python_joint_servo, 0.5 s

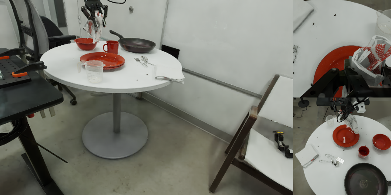R joints -6 16 13 -126 -45 126 -35, 527 -39 227, -2 -54 -84, -96 23 -13, 35. Camera 19 -754 353, 69 50 -53, 64 -76 11
arm.servo_j([-0.100, 0.274, 0.231, -2.197, -0.794, 2.195, -0.608])
arm.gripper.move(0.035)

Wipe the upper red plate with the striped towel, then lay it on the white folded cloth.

arm.servo_j([-0.067, 0.404, 0.188, -2.158, -1.114, 2.115, -0.761])
arm.gripper.move(0.001)
